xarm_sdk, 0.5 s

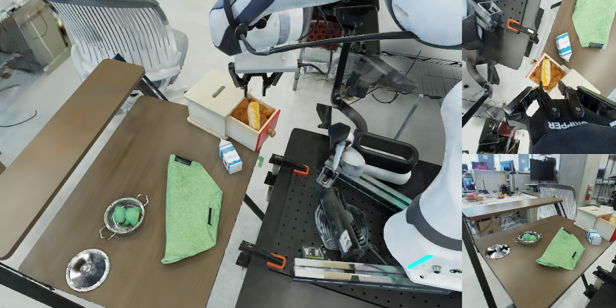R 463 -221 172, 0 -1 -100, 90 44 -1, 45. Camera 268 421 794, 23 -55 -80, -93 -38 0
arm.set_servo_cartesian([463.4, -220.7, 172.3, -179.6, 0.4, 116.0])
arm.set_gripper_position(433)

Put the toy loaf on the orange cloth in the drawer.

finish()
